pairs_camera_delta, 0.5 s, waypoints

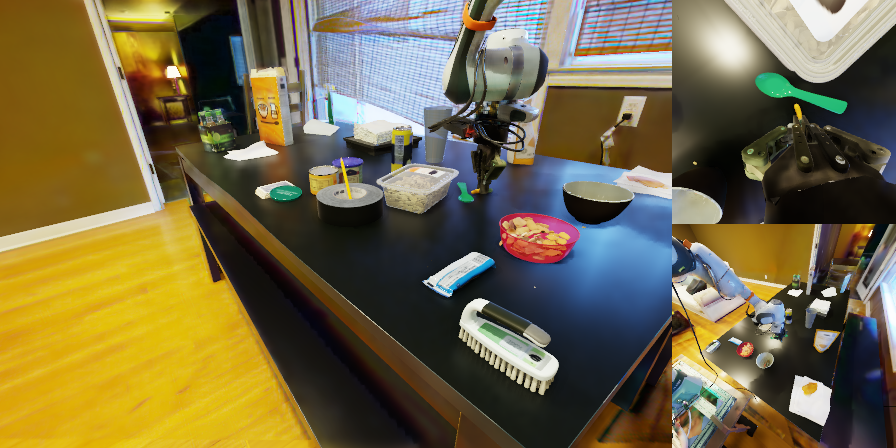R 375 -93 829, 6 89 45, -6 -45 89, 9. Camera 322, -6 -89 -44

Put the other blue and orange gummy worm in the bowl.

position x=+15 y=-66 z=-63 rotation rx=-0.3 ry=+0.1 rz=+0.0 grip=-9
